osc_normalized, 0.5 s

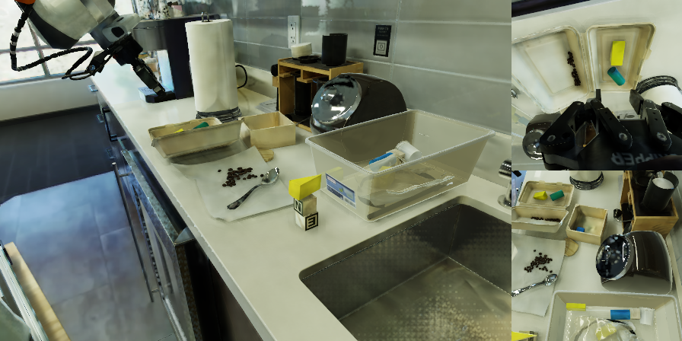R 557 425 159, 45 -21 -87, 44 90 1, 50. Camera 79 -440 377, 61 65 -45, 70 -71 -6

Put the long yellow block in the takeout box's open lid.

done
